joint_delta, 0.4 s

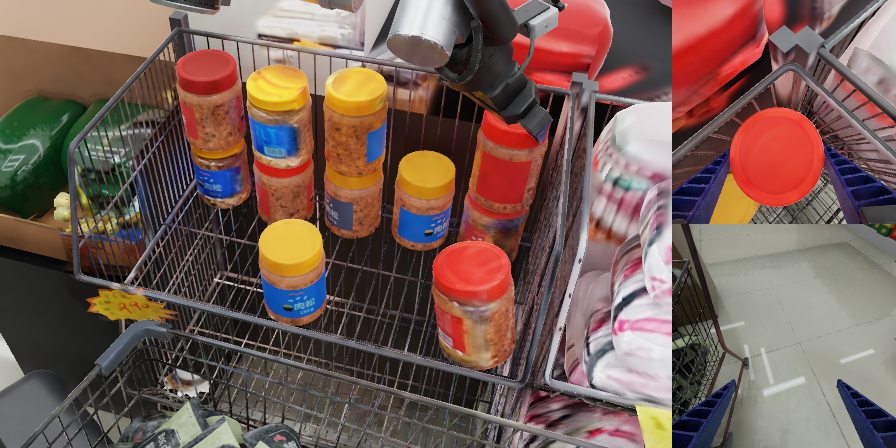R joints 2 -9 2 -121 -13 55 -96, 441 -212 225, 81 14 -56, 17 -98 2, 103. L joints 8 59 24 -76 29 66 28, 226 770 239, 12 63 -76, 98 -18 0, 88. Camera 593 70 792, -50 50 -71, 70 71 0

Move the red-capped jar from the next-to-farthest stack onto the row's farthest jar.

L494492492511495491500483
